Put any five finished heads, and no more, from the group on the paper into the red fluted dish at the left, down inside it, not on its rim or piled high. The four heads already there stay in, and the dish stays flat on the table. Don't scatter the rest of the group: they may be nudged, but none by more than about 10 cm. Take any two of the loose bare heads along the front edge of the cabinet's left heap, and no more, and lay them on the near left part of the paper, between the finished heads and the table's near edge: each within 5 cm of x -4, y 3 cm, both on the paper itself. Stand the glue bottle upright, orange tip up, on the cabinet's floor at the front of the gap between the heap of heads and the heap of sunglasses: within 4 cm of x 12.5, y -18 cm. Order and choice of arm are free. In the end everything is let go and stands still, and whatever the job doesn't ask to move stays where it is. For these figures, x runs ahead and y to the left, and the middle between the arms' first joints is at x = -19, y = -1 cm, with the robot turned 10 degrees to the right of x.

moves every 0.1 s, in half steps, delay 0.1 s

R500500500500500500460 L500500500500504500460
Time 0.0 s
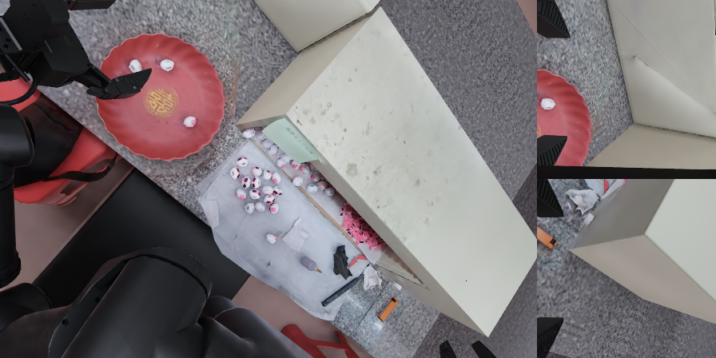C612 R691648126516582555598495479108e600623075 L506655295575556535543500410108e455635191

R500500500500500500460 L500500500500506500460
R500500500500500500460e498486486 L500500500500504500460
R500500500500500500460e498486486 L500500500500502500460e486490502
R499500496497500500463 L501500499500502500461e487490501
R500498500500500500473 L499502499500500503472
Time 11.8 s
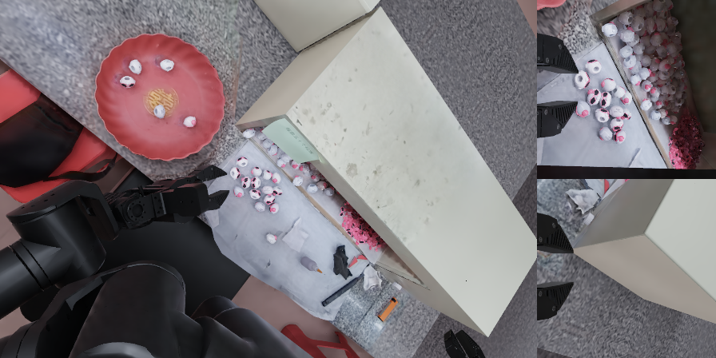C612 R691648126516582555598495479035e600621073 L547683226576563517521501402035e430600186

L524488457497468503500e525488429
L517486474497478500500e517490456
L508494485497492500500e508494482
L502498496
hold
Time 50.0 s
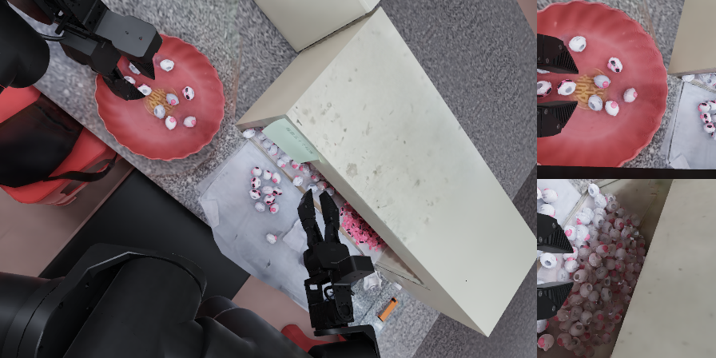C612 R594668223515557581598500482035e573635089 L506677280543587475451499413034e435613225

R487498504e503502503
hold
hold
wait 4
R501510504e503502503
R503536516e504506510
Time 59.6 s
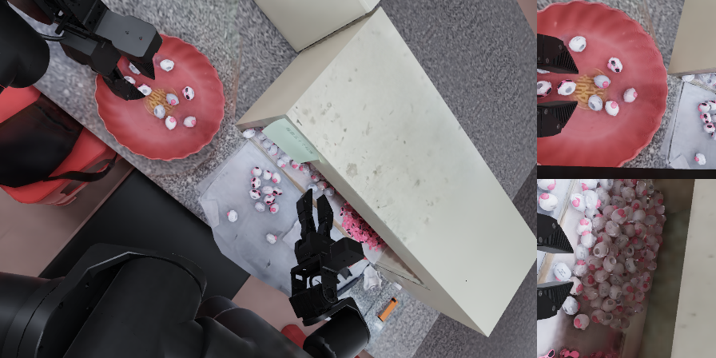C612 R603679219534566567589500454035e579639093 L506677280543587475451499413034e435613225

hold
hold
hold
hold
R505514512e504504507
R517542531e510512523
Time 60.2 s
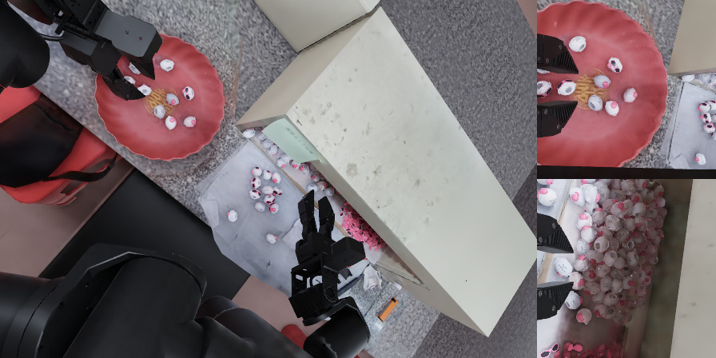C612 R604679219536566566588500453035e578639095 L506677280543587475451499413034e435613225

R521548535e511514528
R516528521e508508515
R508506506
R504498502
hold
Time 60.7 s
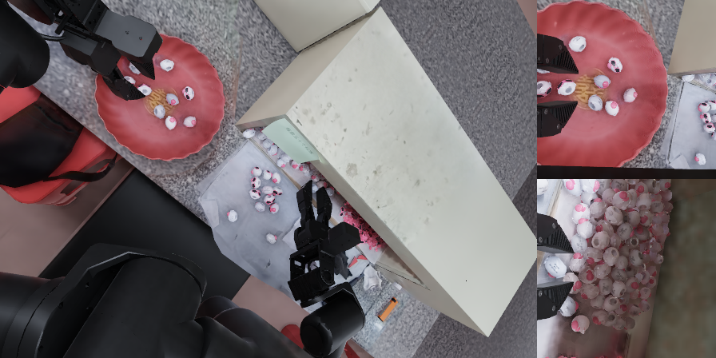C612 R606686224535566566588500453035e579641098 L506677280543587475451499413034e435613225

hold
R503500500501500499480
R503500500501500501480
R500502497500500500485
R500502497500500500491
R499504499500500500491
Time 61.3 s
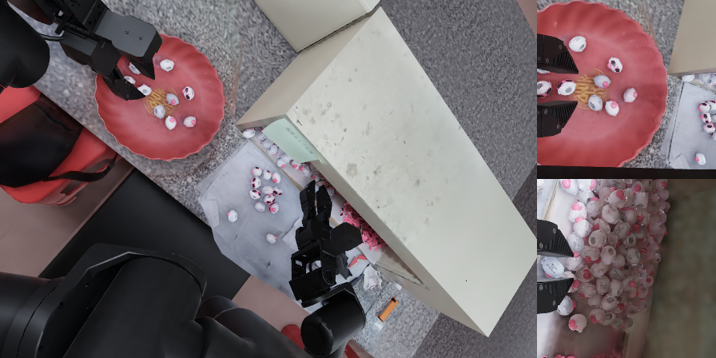C612 R607685224536565567588500453025e580641098 L506677280543587475451499413034e435613225

R499504499500500500491
hold
hold
R495492494
R493480490
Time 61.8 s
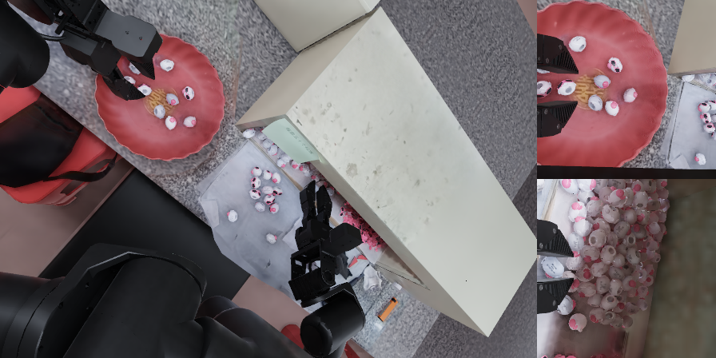C612 R607685223536565567588500453025e579641097 L506677280543587475451499413034e435613225

R492472488
R495466491
R497476494e516498497
R501486499e518500500
R505490506
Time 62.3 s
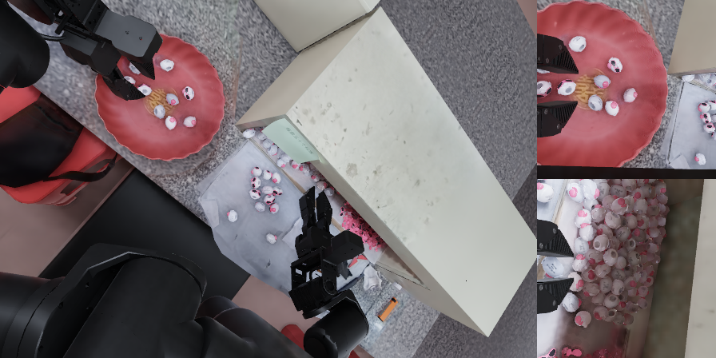C612 R605681220535566566588500453025e580640096 L506677280543587475451499413034e435613225

R504490507
R503492506
R503492506
R503494503
R503494503
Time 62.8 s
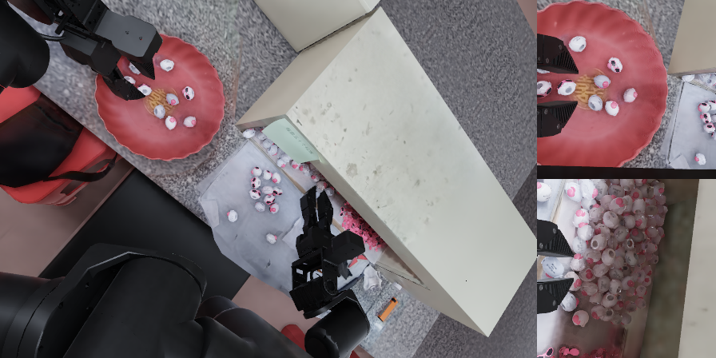C612 R605681221536566566588500453025e581640096 L506677280543587475451499413034e435613225

R501496501
hold
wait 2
R488494511503492500490e513500502
R451478536509470498490e548500500
R402464553516442494490e592494498
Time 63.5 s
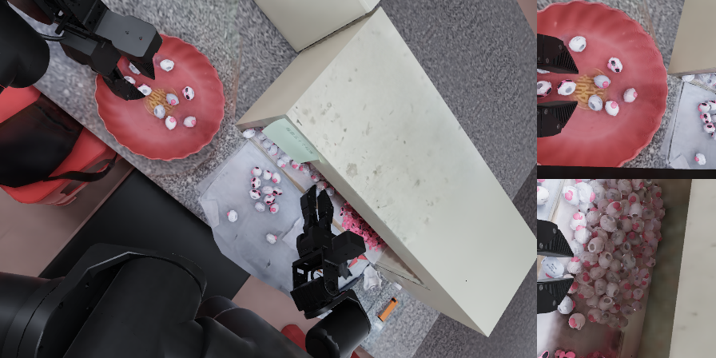C612 R601679224530564571592501461025e588639096 L506677280543587475451499413034e435613225

R362464543517422492490e629482497
R340488501510410491490e649464498
R346516448502406490490e653444497
R374542398492412491490e641426492
R415554375482426492490e618420491
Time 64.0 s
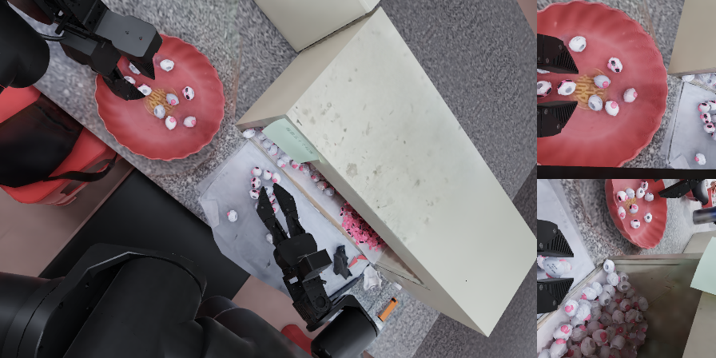C612 R564677220472558576594498535025e615631095 L506677280543587475451499413034e435613225

R453550381481444493490e587430492
R482532420489468497490e553450493
R498516464496488498490e523476496
R501506489
hold
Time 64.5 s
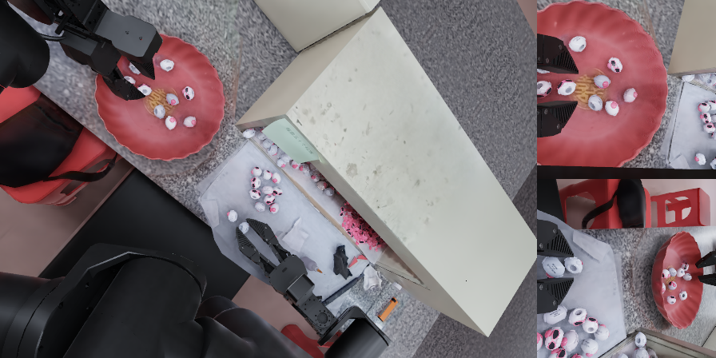C612 R557684203455565561581500558025e630620093 L506677280543587475451499413034e435613225

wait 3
R500510500e499502501
R500524500e496506501
R500528500e494508503
R499516499e496506501
R496506498
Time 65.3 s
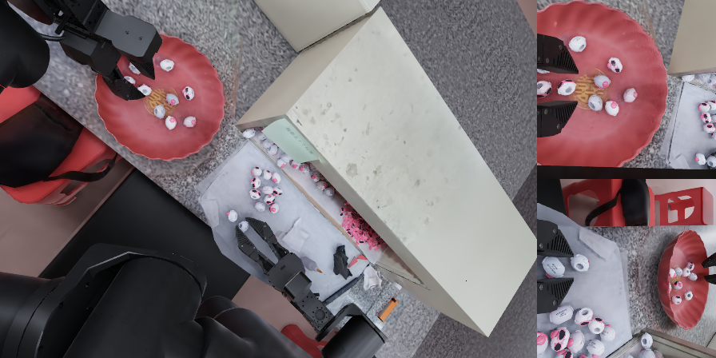C612 R558688203456566561581500559025e630620093 L506677280543587475451499413034e435613225

hold
hold
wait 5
R500500500500500500520
R500500500500500500520
R500500500500500500517
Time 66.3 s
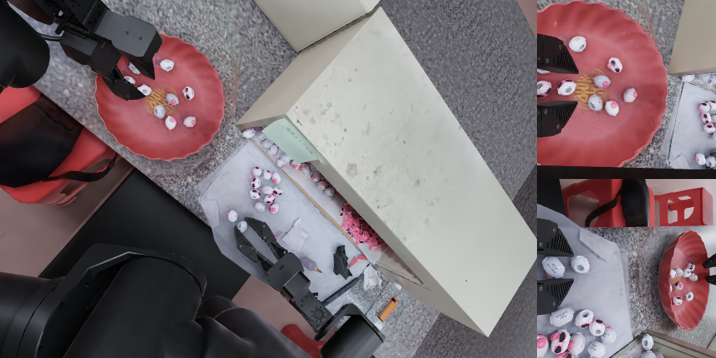C612 R557688203456565561581500559037e630620093 L506677280543587475451499413034e435613225

R500500500500500500507
hold
hold
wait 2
R503488497
R505476493
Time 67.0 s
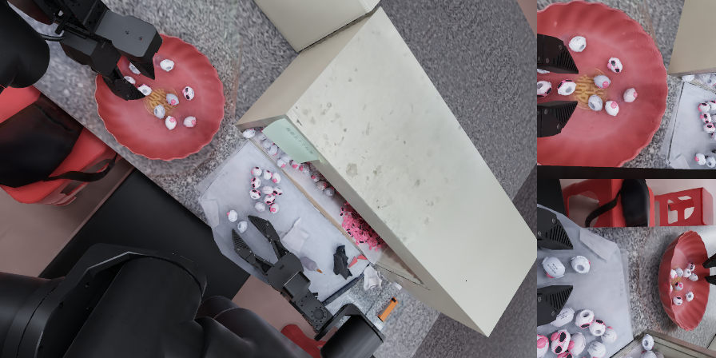C612 R557688203455565561581500559044e630620093 L506677280543587475451499413034e435613225

R507470493
R507470493
R509470495
R510470493
R509476495
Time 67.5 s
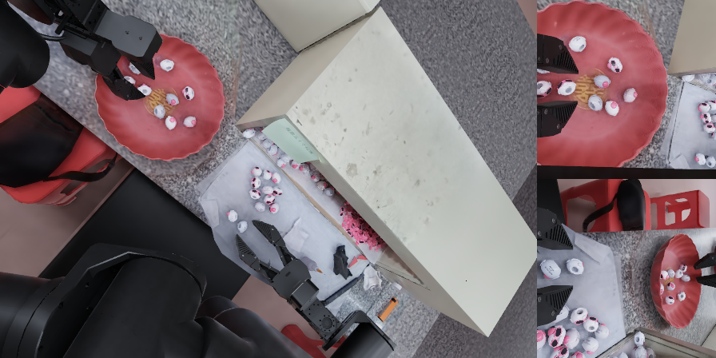C612 R558680201455565561581501559044e632617092 L506677280543587475451499413034e435613225

R507476493
R507474493
R507470493
R507470493
R510470493
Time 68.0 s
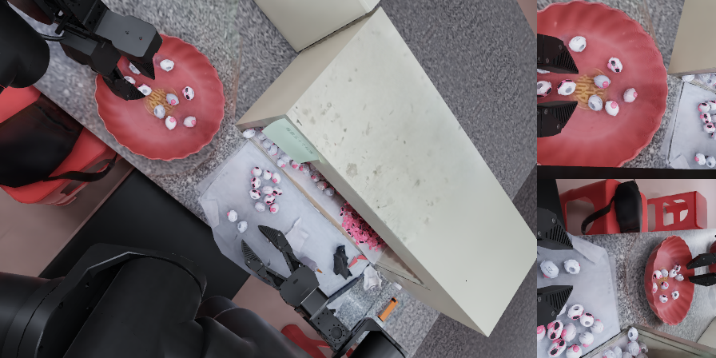C612 R559674200455565561581501559044e634613090 L506677280543587475451499413034e435613225

R510470493
R509476495
R506486497
R504496499
hold
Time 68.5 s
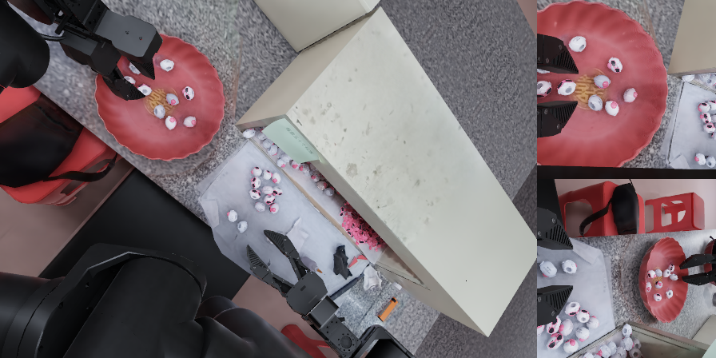C612 R560669199455565561581501559044e636611090 L506677280543587475451499413034e435613225

hold
R500496506e499504501
R493486517504502504500e492512500
R482468537512502513500e479522495
R477456550516504521500e465530488
R484448560519508524500e451540485
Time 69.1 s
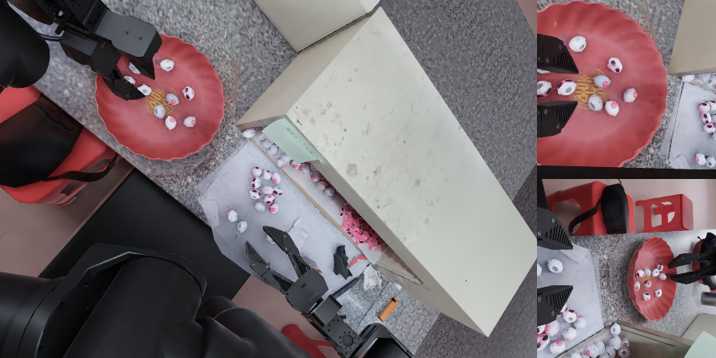C612 R557664205451557566581503558044e631614088 L506677280543587475451499413034e435613225

R493438568523512525500e437542478
R511436566524516527500e424542472
R532440560526520525500e410536463
R560454549523526522500e396528456
R583474530519530518500e387516451
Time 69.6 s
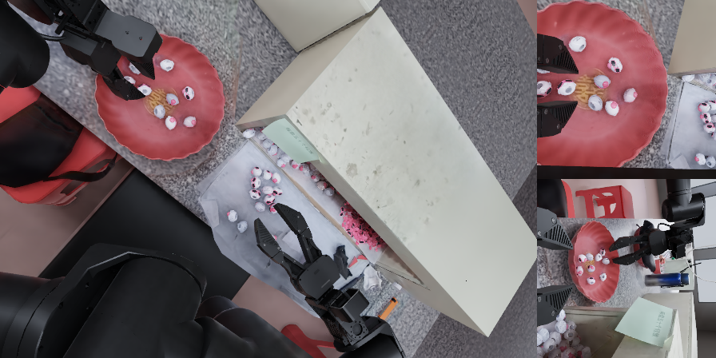C612 R561648220451530582587509548044e612622081 L506677280543587475451499413034e435613225

R603496507514532512500e380500447
R616522477507532505500e373482445
R619546444500532500500e373464445
R615570413492532494500e375446448
R603584384484528491500e381434454
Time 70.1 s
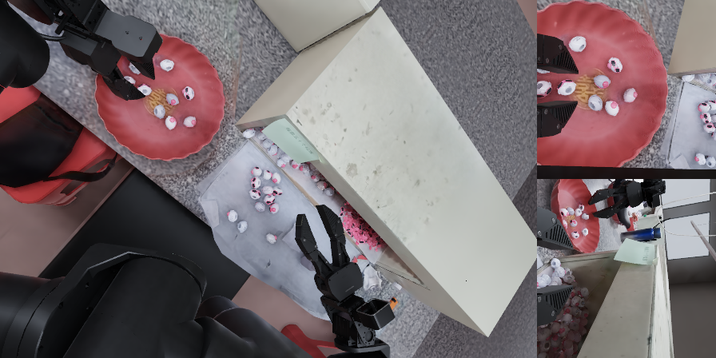C612 R588652213473522594596508526044e583618070 L506677280543587475451499413034e435613225

R583588361477522489500e390424461
R565586348472518487500e401418471
R547578345470514487500e416418478
R529566353469510490500e431424486
R517550372474506491500e447434491
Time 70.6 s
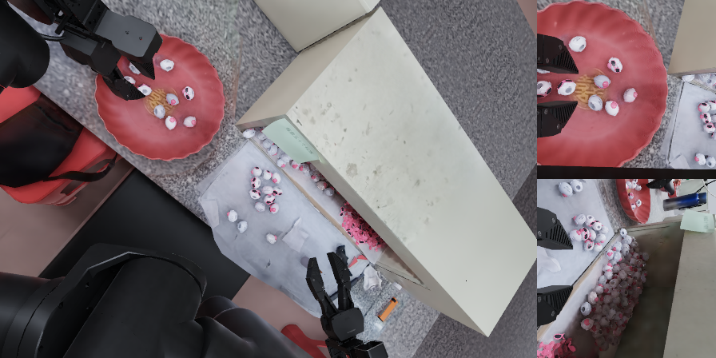C612 R602671178489544589599502512044e561601062 L506677280543587475451499413034e435613225

R510536400479504495500e462450497
R505520437487502498500e477470499
R503508473e490488501
R502502493
hold
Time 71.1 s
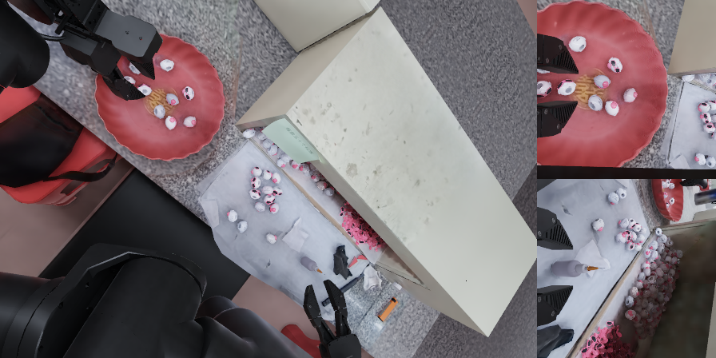C612 R603675164491553584599501510044e555595062 L506677280543587475451499413034e435613225

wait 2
R499518523e501524507
R495546566e510568523
R494548586e514580528
R497520556e510548518
R499504520
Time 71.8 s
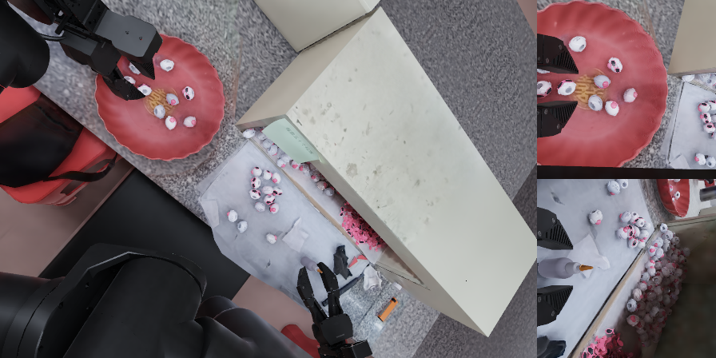C612 R602683175491553584599500510044e556603065 L506677280543587475451499413034e435613225

hold
hold
hold
R501500501500500500475
R501500501500500500475
R501500501500500500481
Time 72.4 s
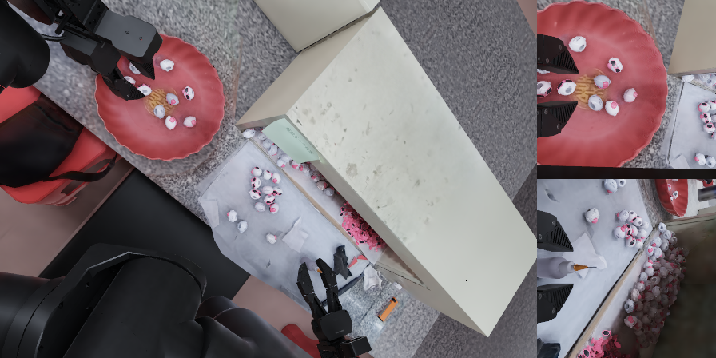C612 R602683176491553584599501510027e556604066 L506677280543587475451499413034e435613225

R501500501500500500493
R500500500500500500494
R500500500500500500494
R500500500500500500494
R500500500500500500504
hold
R500488500
R500476500
R500468500e531466472
R499468499e540462467
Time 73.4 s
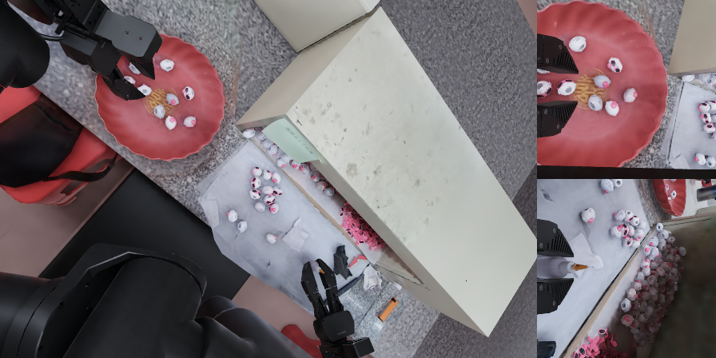C612 R603679176492553585600500509026e557602064 L506677280543587475451499413034e435613225

R492470497
R496482498
R499494499
hold
hold
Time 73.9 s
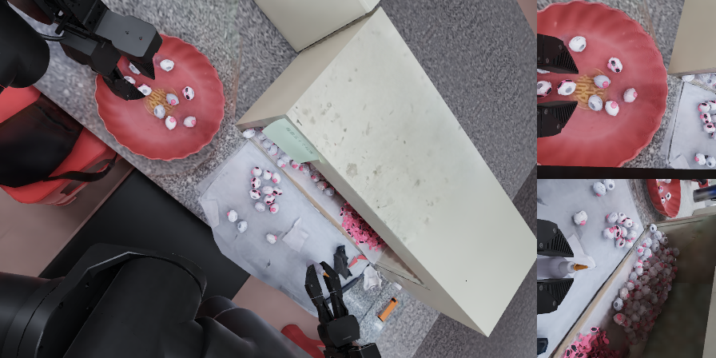C612 R602676176491553584599500510026e562600062 L506677280543587475451499413034e435613225

R507500510e504508502
R523504538501504501500e516536509
R541504579504508502500e534572523
R552500609506510500500e553596538
R557492626507508499500e568606552
R554484626506504497500e578602559
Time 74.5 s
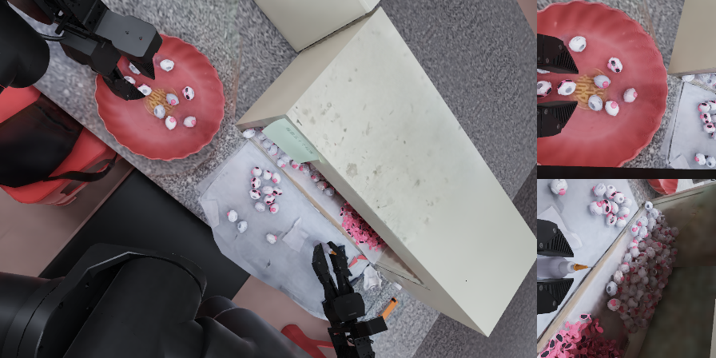C612 R612679193496553585600502503026e570613067 L506677280543587475451499413034e435613225

R548480613502502496500e577586562
R536480588e565564555
R521480559502498496500e543538536
R508488527e520516517
R501496507
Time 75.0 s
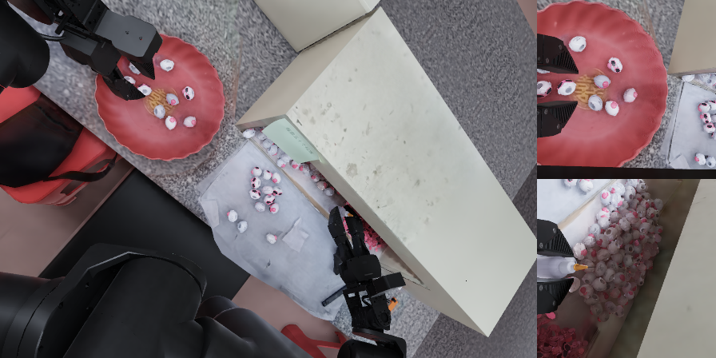C612 R620677211498553585600500502026e583628078 L506677280543587475451499413034e435613225

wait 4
R500500503
R501504504
R500508506
R501508504
R500508506
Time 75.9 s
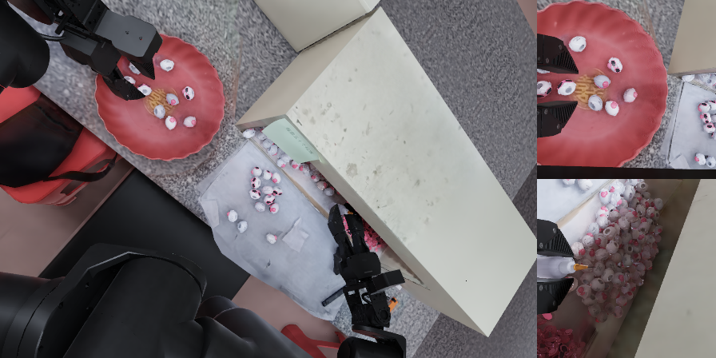C612 R619677212498553585600500502026e583629078 L506677280543587475451499413034e435613225

R501508504
R501506504
R500508503
R500508503
R501510501
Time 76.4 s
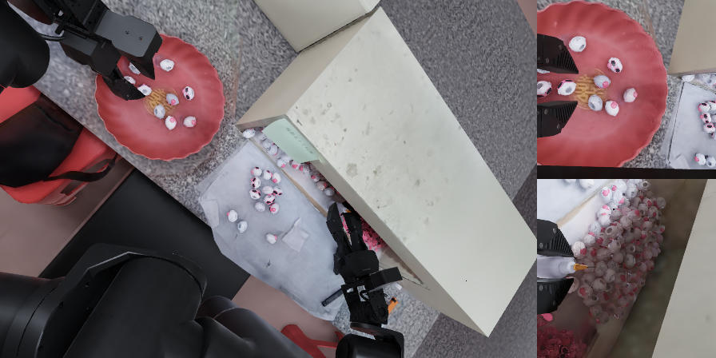C612 R619679212498553585600500502026e584629079 L506677280543587475451499413034e435613225

R501506501
hold
hold
hold
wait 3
R500500500500502500521
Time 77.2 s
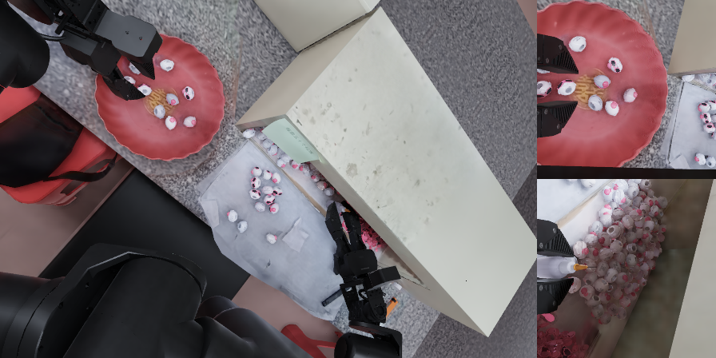C612 R620680212498553585600500502026e584630079 L506677280543587475451499413034e435613225

R500500500500502500521
R497500500499500501517
R499500499499500501507
hold
hold
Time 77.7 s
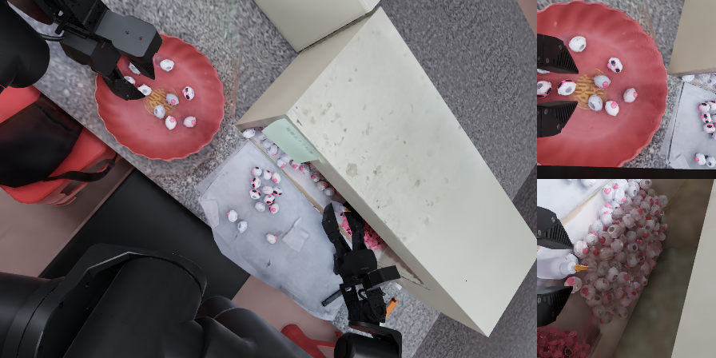C612 R620680212499553585600500501046e583629079 L506677280543587475451499413034e435613225

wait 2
R500494492
R502486482
R501482475
R500484473
R500492482
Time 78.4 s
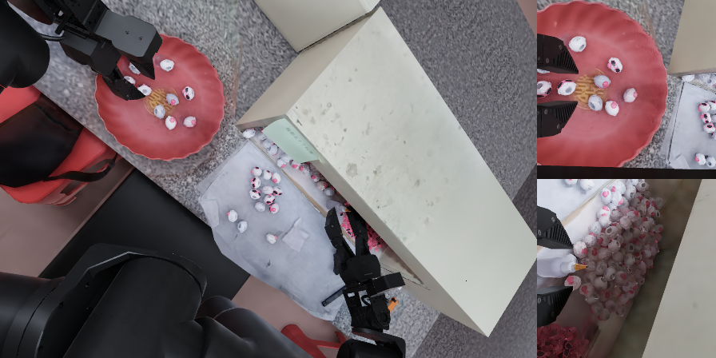C612 R620676209499553585600500501046e582627077 L506677280543587475451499413034e435613225

R500490482
R500484479
R499482474
R499484474
R500490482
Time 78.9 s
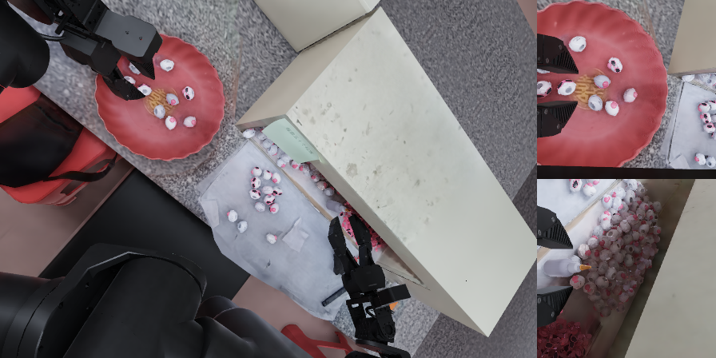C612 R620673204499553585600500501046e580624073 L506677280543587475451499413034e435613225

R500496492
hold
hold
hold
hold
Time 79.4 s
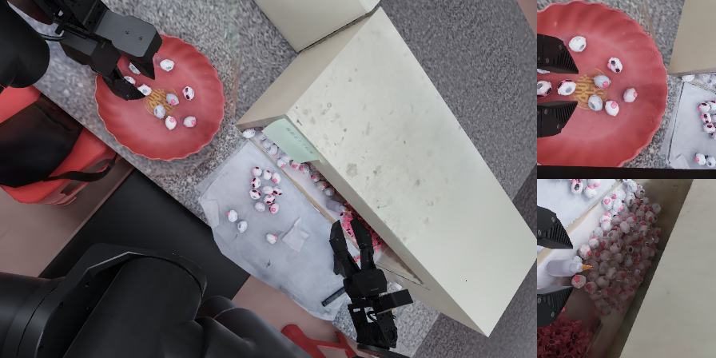C612 R620672203499553585600500501046e580622072 L506677280543587475451499413034e435613225

hold
hold
hold
hold
hold
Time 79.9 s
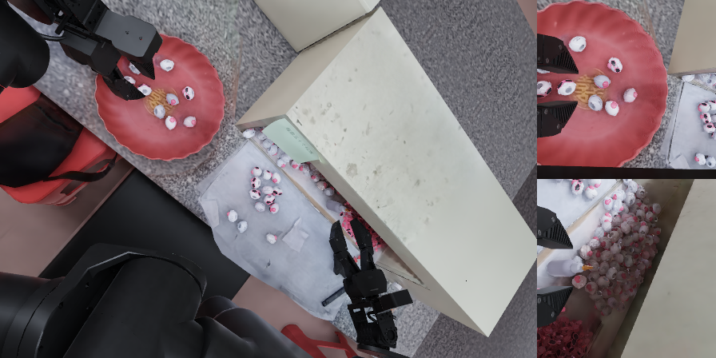C612 R620672203499553585600500501046e580622072 L506677280543587475451499413034e435613225

hold
hold
hold
hold
hold
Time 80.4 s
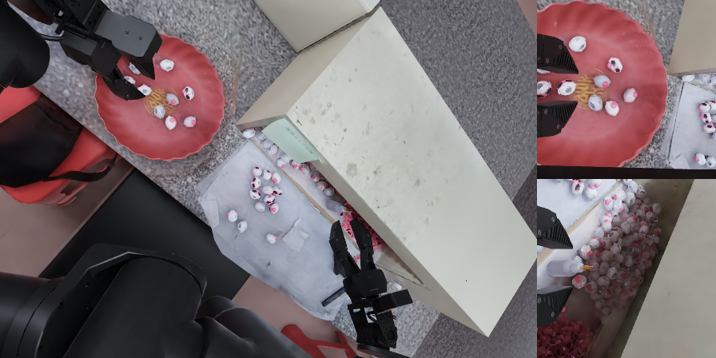C612 R620672203499553585600500501046e580622072 L506677280543587475451499413034e435613225

done
